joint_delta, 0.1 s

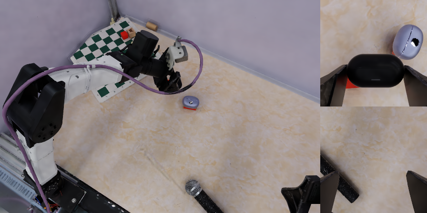R joints -8 73 80 -60 -26 -27, 311 -286 266, 58 37 -73, 49 -87 -5, 87. L joints -10 117 85 -8 35 20, 506 131 107, 50 -67 -55, -76 -65 9, 69. Camera 142 -5 753, 35 19 -92, 49 -87 1

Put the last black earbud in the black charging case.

R493488495512509510500 L525474520381451568459
